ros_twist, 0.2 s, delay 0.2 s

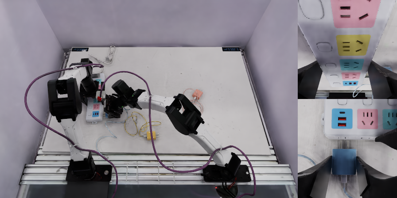R 301 247 29, -7 81 -58, 100 8 0, 42. L 365 332 23, 0 -3 -100, 7 -100 3, 80. Camera -179 11 962, 52 3 -86, 1 -100 -3

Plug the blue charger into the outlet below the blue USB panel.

right_twist: {linear: {x: -0.002, y: 0.000, z: 0.000}, angular: {x: 0.00, y: 0.00, z: 0.00}}
right_gripper: {position: 0.000}
left_twist: {linear: {x: 0.000, y: 0.000, z: 0.000}, angular: {x: 0.00, y: 0.00, z: 0.00}}
left_gripper: {position: 0.063}
